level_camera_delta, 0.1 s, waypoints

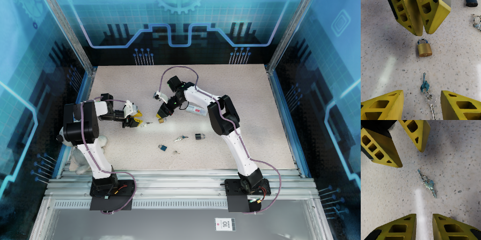R -120 882 548, -75 61 -26, 13 52 84, 12. L -216 890 532, 85 50 17, 20 0 -98, 34. Camera 946, -1 86 51, 100 1 0

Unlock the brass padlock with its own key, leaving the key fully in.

R478506494540477506499 L501501499498501499501
